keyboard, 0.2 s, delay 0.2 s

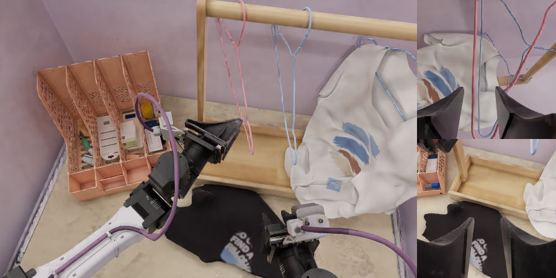R 138 565 126, -14 27 95, 99 -1 14, 36. L 62 547 320, 51 -3 86, 2 -100 -5, 40. Camera 912, 1 88 47, 100 -1 0

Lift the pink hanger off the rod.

R> x1 L> d10 f1 w20
